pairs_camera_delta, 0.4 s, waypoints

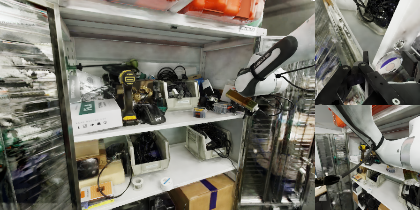R 445 49 838, 6 74 67, -59 -52 62, 55. Camera 541, 1 -98 -21

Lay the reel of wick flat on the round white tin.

position x=+0 y=-2 z=+7 rotation rx=+0.4 ry=+0.0 rz=+0.0 grip=+1
